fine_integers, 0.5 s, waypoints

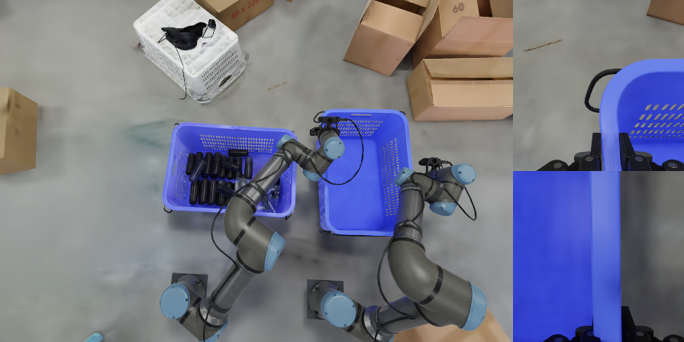R 514 -677 276, 10 11 -99, 3 -99 -11, 18. L 764 -277 317, 65 -4 -76, 1 -100 6, 18. Camera 194 1 1549, 27 2 -96, 4 -100 -1
51400,-67652,27599,-30248,-304,-1571,1774,76412,-27715,31731,28968,460,10599,1812

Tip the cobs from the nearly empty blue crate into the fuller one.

51367,-67662,26907,-30203,-289,-1354,0,76169,-27973,30624,29051,365,10445,27
